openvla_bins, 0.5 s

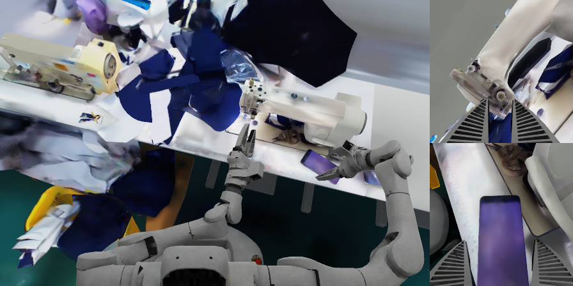R 441 98 1372, -35 18 92, 60 -71 36, 104. L 133 -50 1320, 26 -87 42, 57 49 66, 37. Camera 1289, 1 -44 -90

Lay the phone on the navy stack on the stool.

128 128 128 128 128 129 184 128 128 128 128 128 128 81
